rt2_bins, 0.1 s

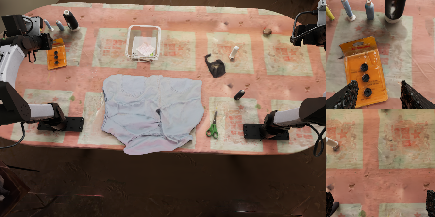R 275 -514 306, 47 -1 -88, -1 -100 1, 94. L 332 529 170, 67 3 -74, 6 -100 1, 45. Camera -266 -6 962, 35 1 -94, 4 -100 0

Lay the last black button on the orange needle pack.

0 128 128 128 128 128 128 0 128 128 128 128 128 128 129
